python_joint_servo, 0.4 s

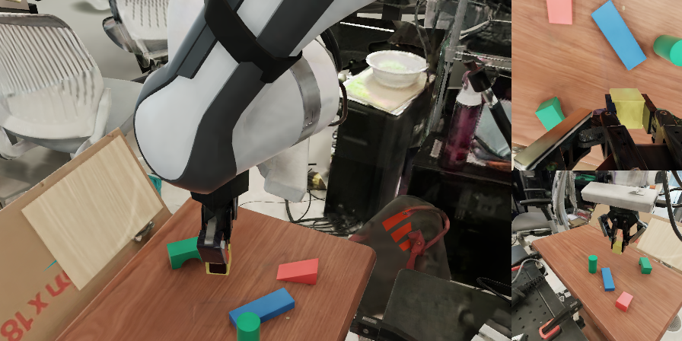R joints 23 21 -29 -129 18 148 -42, 542 -71 105, 2 -1 -100, -37 93 -1, 29. Camera 284 324 574, 38 -72 -58, -89 -46 0
arm.servo_j([0.394, 0.361, -0.507, -2.249, 0.315, 2.588, -0.731])
arm.gripper.move(0.029)

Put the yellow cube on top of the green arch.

arm.servo_j([0.273, 0.555, -0.462, -1.977, 0.377, 2.471, -0.810])
arm.gripper.move(0.000)
